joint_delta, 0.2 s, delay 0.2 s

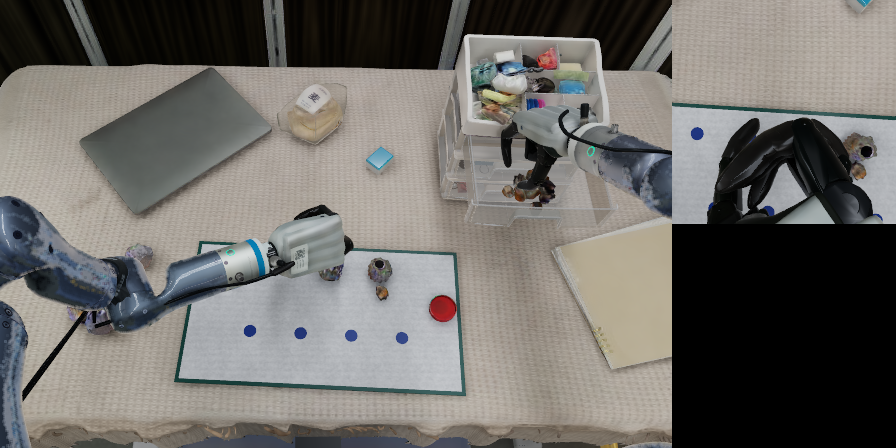R joints 50 -53 20 -87 -34 10 -28, 482 -275 182, -22 40 -89, 96 26 -12, 36, tips -17 94 116, -31 128 135, -30 80 81, -46 82 72, -61 84 62. L joints -68 -96 10 -71 85 58 53, 431 19 82, 44 2 -90, 2 -100 -2, 52, tips 24 92 119, 42 137 132, 35 83 74, 52 79 71, 66 78 58. Camera 9 -4 871, 49 -1 -87, 0 -100 1

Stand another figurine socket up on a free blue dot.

R500500500500500500500506t500501499i500500500r500500500 L574335502629499554626507t500501499i500500500
